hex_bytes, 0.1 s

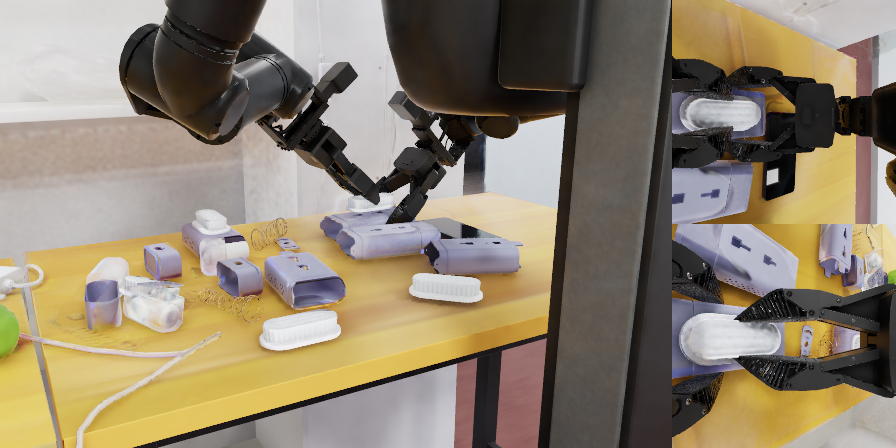R 65 294 1115, -62 70 -34, -48 0 88, 74. L 58 241 1112, 63 70 34, 48 -1 -88, 28. Camera 309, 0 25 97, 100 0 0

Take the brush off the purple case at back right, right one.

8008008008008008004E37F77FD7FA800800800D85
